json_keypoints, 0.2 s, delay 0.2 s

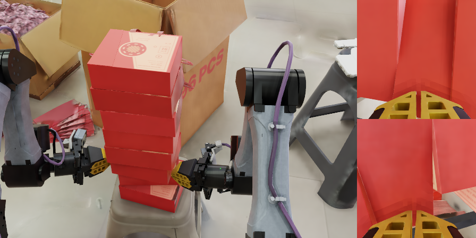R 311 -49 -59, 16 96 -25, -11 -23 -97, 0. L 326 132 -52, 45 -87 -22, 9 -20 98, 0. Camera -218 -122 618, 73 9 -68, 13 -99 1
{"right": {"points": [292.5, -163.7, -29.2, 312.3, -46.6, -49.2, 310.1, -51.2, -68.5]}, "left": {"points": [272.3, 235.7, -26.0, 326.8, 129.6, -42.4, 325.0, 133.6, -61.9]}}

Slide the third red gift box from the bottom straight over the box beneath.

{"right": {"points": [311.1, -164.7, -26.4, 333.8, -47.7, -43.5, 332.7, -52.1, -63.0]}, "left": {"points": [277.2, 226.2, -24.4, 327.3, 118.0, -41.4, 325.2, 121.9, -60.9]}}
